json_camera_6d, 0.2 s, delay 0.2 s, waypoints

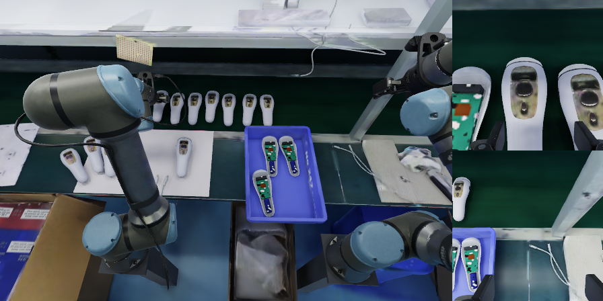R 480 -159 742, 2 12 99, 100 2 -3, 87. L -321 -236 1198, 5 -6 100, 100 4 -5, 71. Camera 953, -2 -55 -83
{"right": {"position": [0.480, -0.159, 0.742], "rotation": [0.022, -0.992, 0.124, 0.999, 0.019, -0.027], "gripper": 0.087}, "left": {"position": [-0.321, -0.236, 1.198], "rotation": [0.034, -0.998, -0.059, 0.998, 0.037, -0.048], "gripper": 0.071}}

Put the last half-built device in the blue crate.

{"right": {"position": [0.480, -0.159, 0.742], "rotation": [0.022, -0.992, 0.124, 0.999, 0.019, -0.027], "gripper": 0.087}, "left": {"position": [-0.429, -0.242, 1.205], "rotation": [0.051, -0.993, -0.104, 0.996, 0.058, -0.064], "gripper": 0.071}}
